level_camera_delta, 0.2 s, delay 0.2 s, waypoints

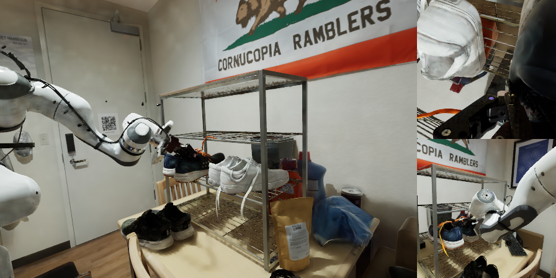R -65 194 908, 80 58 19, -48 41 78, 7. Camera 514, -1 12 99, 100 6 0

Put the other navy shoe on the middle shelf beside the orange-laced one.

R499501498499498500493
